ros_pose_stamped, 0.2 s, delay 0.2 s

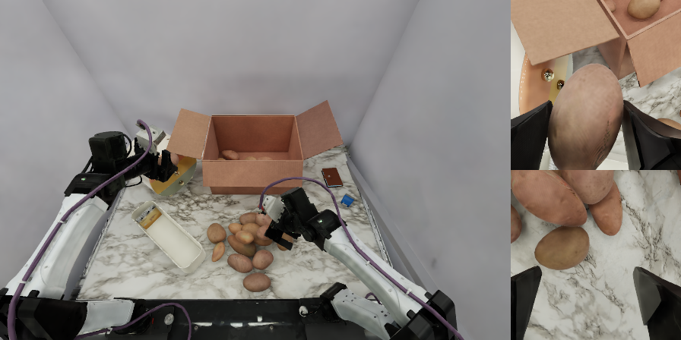R 239 -182 149, 45 31 -84, 82 -51 25, 92. L 409 214 316, 79 -42 -45, -51 -86 -9, 66. Camera -59 -59 851, 62 -3 -78, -5 -100 0
right_pose: {position: {x: 0.2390, y: -0.1822, z: 0.1494}, orientation: {x: -0.821, y: -0.494, z: -0.285, w: 0.017}}
right_gripper: {position: 0.0916}
left_pose: {position: {x: 0.4091, y: 0.2139, z: 0.3160}, orientation: {x: 0.816, y: -0.249, z: 0.513, w: 0.100}}
left_gripper: {position: 0.0660}

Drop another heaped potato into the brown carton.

right_pose: {position: {x: 0.2129, y: -0.1806, z: 0.1196}, orientation: {x: -0.802, y: -0.542, z: -0.246, w: 0.044}}
right_gripper: {position: 0.0917}
left_pose: {position: {x: 0.4408, y: 0.1708, z: 0.3614}, orientation: {x: 0.814, y: -0.217, z: 0.531, w: 0.091}}
left_gripper: {position: 0.0246}
